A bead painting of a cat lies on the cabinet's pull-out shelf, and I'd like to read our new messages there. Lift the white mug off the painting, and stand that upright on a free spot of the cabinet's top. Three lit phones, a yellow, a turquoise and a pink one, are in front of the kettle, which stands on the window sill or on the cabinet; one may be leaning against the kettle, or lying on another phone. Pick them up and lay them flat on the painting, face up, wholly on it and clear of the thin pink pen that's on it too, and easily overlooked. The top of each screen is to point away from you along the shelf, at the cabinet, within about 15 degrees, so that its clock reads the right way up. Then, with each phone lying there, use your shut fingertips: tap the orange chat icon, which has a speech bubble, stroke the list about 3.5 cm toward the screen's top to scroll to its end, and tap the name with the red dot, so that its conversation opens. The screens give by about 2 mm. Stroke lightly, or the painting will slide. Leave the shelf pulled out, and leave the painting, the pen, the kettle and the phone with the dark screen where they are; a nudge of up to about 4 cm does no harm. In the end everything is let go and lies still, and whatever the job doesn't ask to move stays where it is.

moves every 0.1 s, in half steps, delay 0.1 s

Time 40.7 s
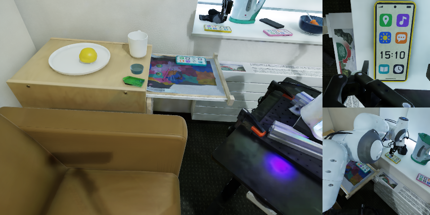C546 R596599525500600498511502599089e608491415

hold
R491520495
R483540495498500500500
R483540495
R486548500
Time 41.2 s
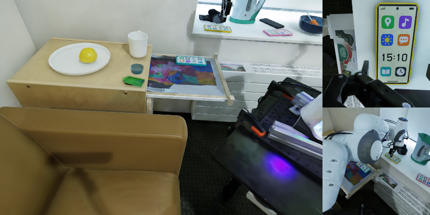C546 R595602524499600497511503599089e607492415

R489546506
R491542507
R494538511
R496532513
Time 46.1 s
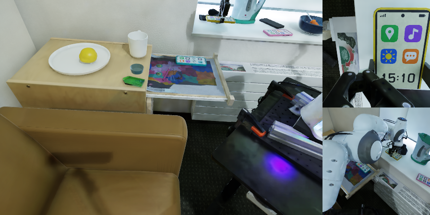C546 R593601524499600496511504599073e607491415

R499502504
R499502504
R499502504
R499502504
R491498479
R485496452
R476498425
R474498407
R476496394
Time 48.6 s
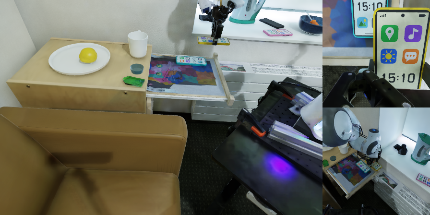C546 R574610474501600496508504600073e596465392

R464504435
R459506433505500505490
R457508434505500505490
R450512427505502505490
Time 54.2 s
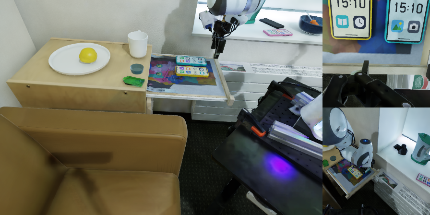C546 R575617459498600502505498600089e596462389

R586468519493494497500
R571472511493496497500
R571472513493496497500
R573472517493494497500
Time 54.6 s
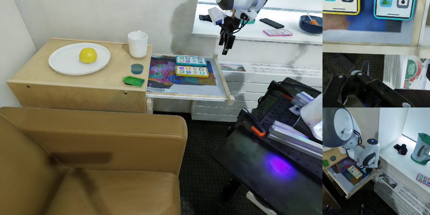C546 R586614464499600502503498600089e601461391

R583470524491494497500
R568474518491496497500
R570474522491496497500
R572474523493494497500
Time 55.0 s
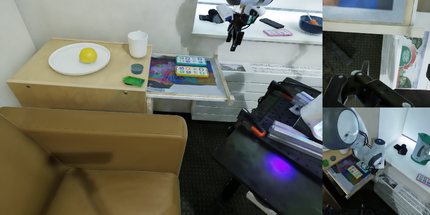C546 R596612469499600501502499600089e605460393

R579474528493494497500
R566476520493496497500
R570476522492496499500
R572476523492494499500
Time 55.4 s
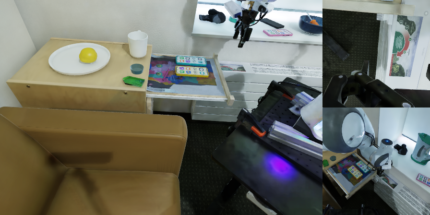C546 R606610475499600502500498600089e609460395

R581474530492494499500
R566478522493496497500
R568480524493496497500
R570482524491494497500
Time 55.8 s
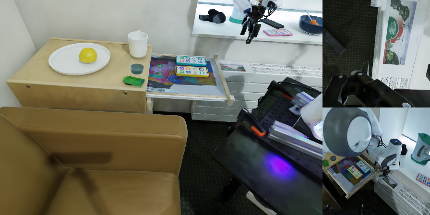C546 R616607480499600502498498600089e614460397

R580482530491494497500
R568488524491496497500
R573490527491496497500
R575492529491494495500
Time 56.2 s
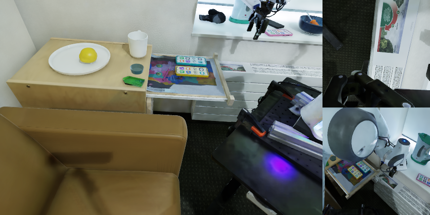C546 R626604485498600502497498600089e618460398

R582492536491494495500
R569496528491496495500
R573496529491496495500
R576494531491496495500
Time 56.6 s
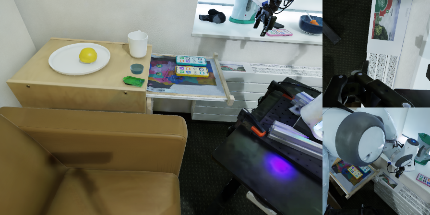C546 R636602491498600502495498600089e621462401

R584492536493494495500
R569494528493496497500
R573496529491496497500
R576496531491496497500
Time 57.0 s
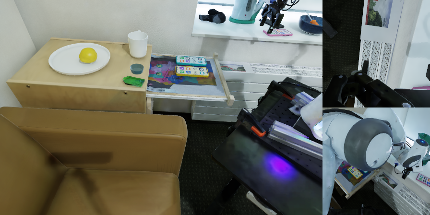C546 R646600497499600502494498600089e625464403

R583494538491494497500
R569496528491496497500
R571496530491496495500
R574498533491496495500
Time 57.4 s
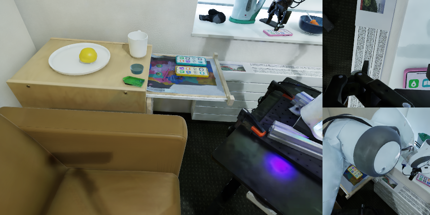C546 R657599502499600502492498600089e629468406

R583496540491494495500
R569498530491496495500
R576500531491496495500
R574500531491496495500
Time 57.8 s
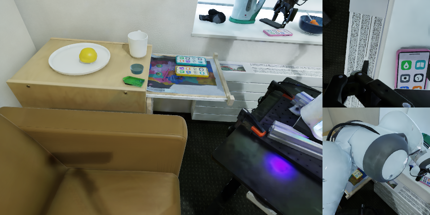C546 R667597508499600502491497600089e634472409

R572500531491496495500
R567500528490496498500
R551502518490496498500
R543506516491498497500
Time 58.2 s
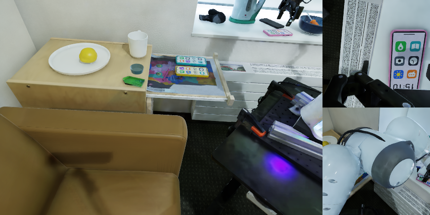C546 R676596513499600502489498599089e638476412

R534508513491498495500
R528508510491498497500
R526508508491498497500
R525506504491498497500
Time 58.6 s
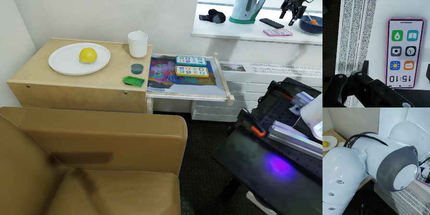C546 R680597516499600502489498599089e640480414

R525506504491498497500
R525506502491500497500
R523504503491500497500
R516504500491500497500
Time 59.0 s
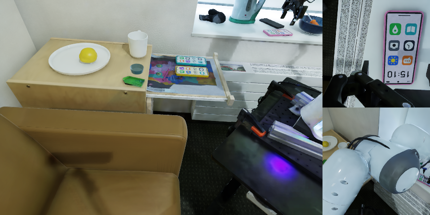C546 R683597518499600502488498599089e641482415

R512504496491500497500
R507504493491498497500
R507504491491498497500
R506502489491500497500
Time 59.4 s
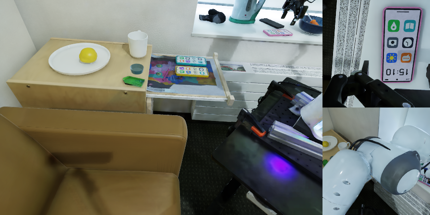C546 R684597518499600501488499599089e642484415

R507502493493500497500
R505502495
R504500497
hold
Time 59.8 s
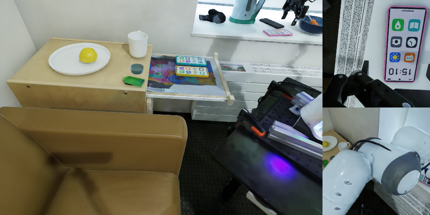C546 R685597517500600499487501599089e643485416

hold
hold
hold
hold
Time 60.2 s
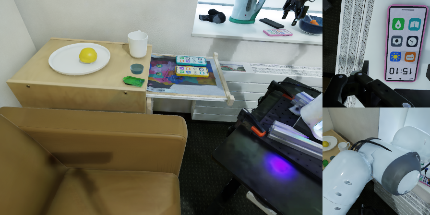C546 R685597517501600498488502599089e643485416

hold
R494522511
R489544522498500502500
R489544522
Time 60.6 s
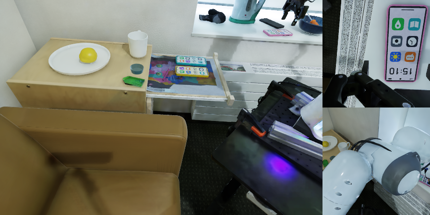C546 R685598518501600498488502599089e643486416

R491554524
R495552523
R497548521501502504500
R499534518
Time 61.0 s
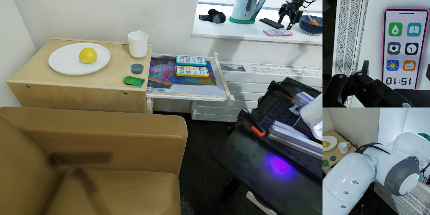C546 R683606519501600496488504599089e643492418

R498528514
R498524512
R495522509
R495516509
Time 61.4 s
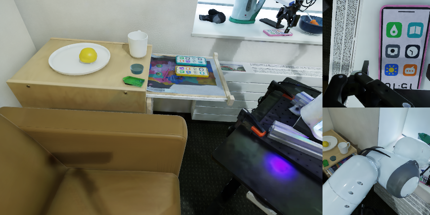C546 R684610520501600496489504599089e644496420

R495516509
R495518509
R495520509
R497522509
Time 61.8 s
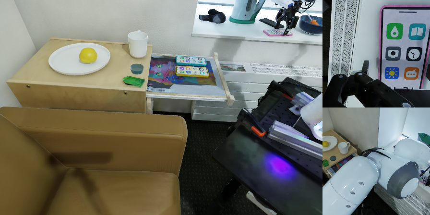C546 R684612520500600495488505599089e644498420

R497516509
R498512510
R498506510
R496504511
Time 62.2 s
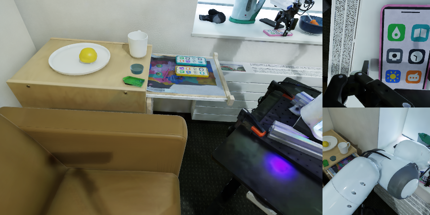C546 R684614520500600495488505599089e644500420

R496502511
R496502511
R498504510
R499504508
R501504506
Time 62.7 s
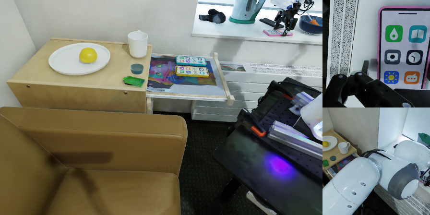C546 R683614521499600496489504599089e645500420

R501502504
hold
hold
hold
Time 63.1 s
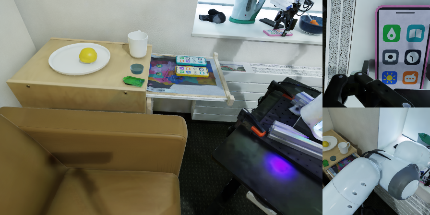C546 R683615521499600497490503599089e645500420

hold
hold
R498500498500498500460
R498500498500498500460
R498500498500500500460
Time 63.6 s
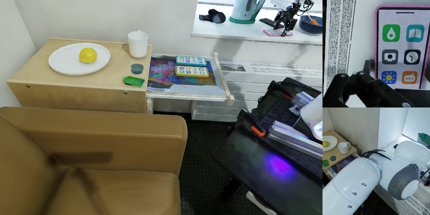C546 R683615522499600497489502599080e645500420

R497500494498500500460
R497500490498500500460
R497498490498500500460
R499470492498500500460
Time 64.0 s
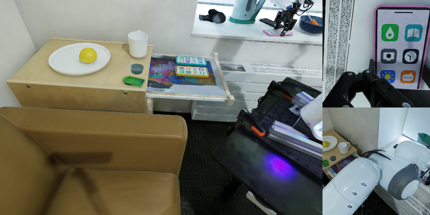C546 R683614522499600498489502599073e645500420

R499442492
R499416492
R498394490
R499412482494500499490
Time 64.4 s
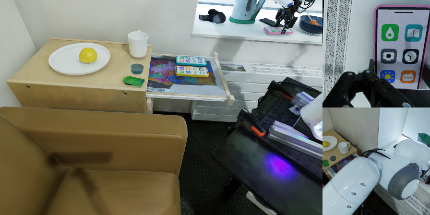C546 R683610524499600500489500599073e645498420

R500438474492500499490
R499466468490500500490
R499482466490500498490
R499486468490500498490
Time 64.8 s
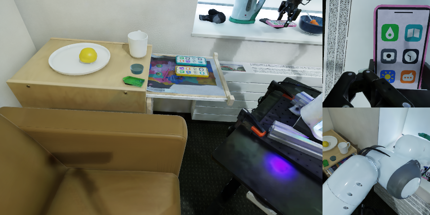C546 R683602525498600501489499599073e645494419

R500484472491500497490
R501482478493500497490
R500482484
R498488490
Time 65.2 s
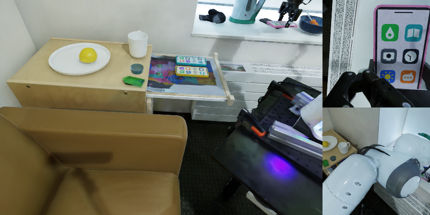C546 R683602522499600498489502599073e644493419

R499494494
hold
R502504502
R503504504
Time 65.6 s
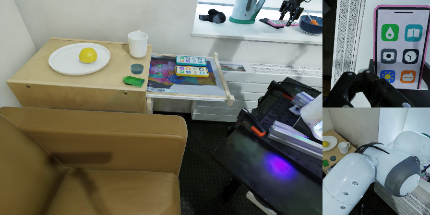C546 R683600521499600497488503599073e643491418

R501504506
R501502506
R501502506
R501502506
R501502506
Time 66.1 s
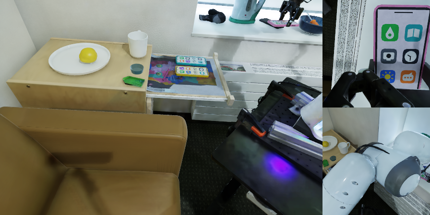C546 R683600521499600496489503599073e643490418

R501502506
R480498489500496500490
R457494472502492500490
R436492453502480500490
R422490437502468502490
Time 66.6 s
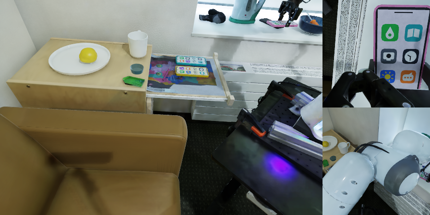C546 R680601520500600496488504599073e642489417

R427488434503466504490
R426488428503458504490
R426488424503452506490
R444490436503460506490
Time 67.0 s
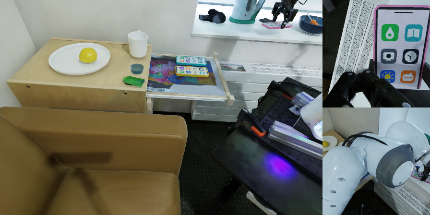C546 R670601513501600496473504596073e636480414

R439490434503458506490
R435490433503452504490
R447490445503460504490
R440492440503458504490
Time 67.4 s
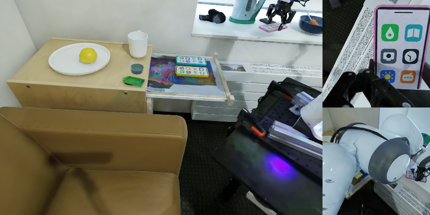C546 R661601506500600495455504589073e634473410

R436492437505452503490
R449492447505460503490
R443492442505458503490
R438492439505454503490
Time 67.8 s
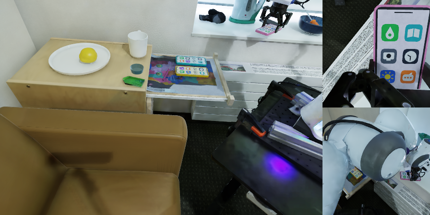C546 R652601499500600495439504579073e632468406

R450490449505460503490
R443492444505458503490
R438492441505452503490
R452492451505460503490
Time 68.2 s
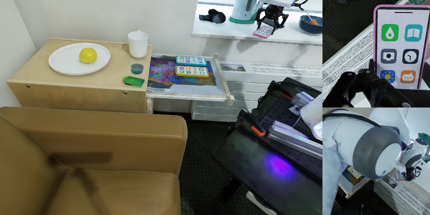C546 R644602492500600495426503567073e630463403

R445492446505458503490
R441492442505454503490
R452490451505460503490
R445492446505458503490
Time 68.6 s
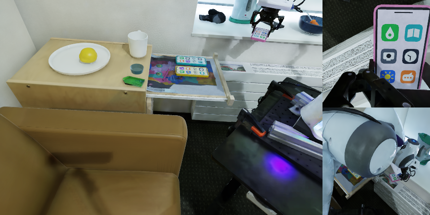C546 R635603485500600495414503551073e628460399

R441492442505454503490
R454492452505460503490
R448492449505458503490
R443492446505454503490
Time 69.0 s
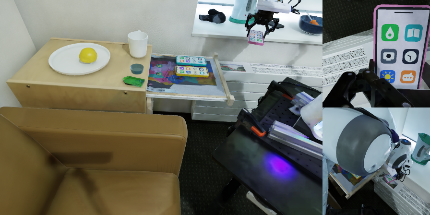C546 R627603478500600495406502535073e627457396

R455492454505460503490
R448492449505458503490
R443494446505454503490
R455492456505460503490
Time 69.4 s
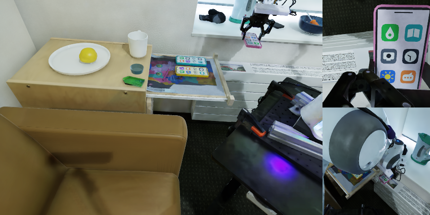C546 R618604472500600495401501516073e625455394

R448494451505458503490
R443494448505454503490
R455492456505462503490
R448494451505458503490
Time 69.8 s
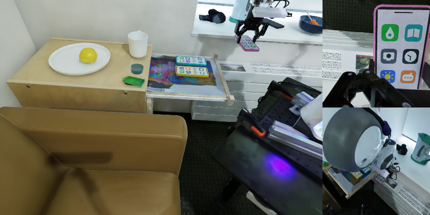C546 R610605465500600495400500497073e624453392

R443494448505452503490
R455492458507460503490
R448494453505458503490
R444494450505454503490
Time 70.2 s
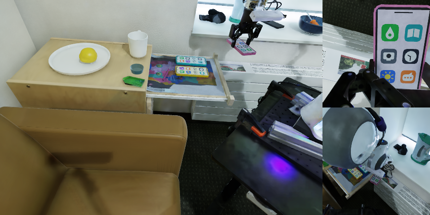C546 R602606458501600495402499479073e622452390

R457494460505462503490
R451496455505458503490
R444496452505454503490
R455494460505460503490
